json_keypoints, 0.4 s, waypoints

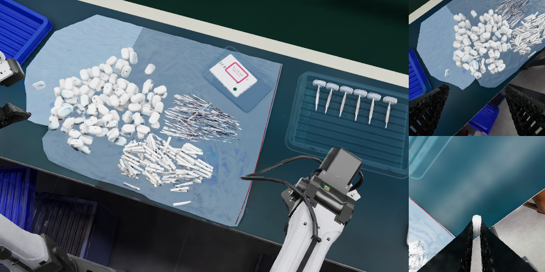R 272 -274 86, 16 -11 -98, -68 -73 -3, 12. L 300 370 169, 38 -36 -85, -67 -74 1, 93. Camera 75 -115 890, 34 11 -93, 30 -95 0
{"right": {"points": [252.9, -260.7, 204.0, 283.3, -262.0, 86.8, 261.5, -285.6, 85.9]}, "left": {"points": [253.7, 412.7, 270.9, 261.9, 328.0, 169.0, 337.8, 412.0, 168.2]}}

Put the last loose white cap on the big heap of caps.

{"right": {"points": [270.0, -106.0, 202.3, 304.9, -104.1, 86.6, 295.5, -132.2, 87.1]}, "left": {"points": [253.7, 412.6, 270.7, 261.5, 327.6, 169.0, 337.9, 412.2, 168.0]}}
